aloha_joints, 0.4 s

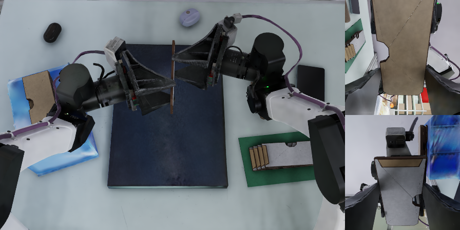R joints 19 115 65 48 -56 91, 400 -3 212, 27 96 -2, -4 -1 -100, 62. L joints -20 101 45 54 49 -90, 338 19 214, 36 -93 -2, 3 -1 100, 62. Camera -4 2 880, 39 1 -92, 2 -100 0
[-0.358, 1.768, 0.789, 0.936, 0.852, -1.568, 0.73, 0.323, 2.009, 1.132, 0.836, -0.976, 1.580, 0.72]

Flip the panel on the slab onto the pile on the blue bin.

[-0.354, 1.763, 0.786, 0.948, 0.854, -1.576, 0.58, 0.323, 2.009, 1.133, 0.837, -0.976, 1.580, 0.99]
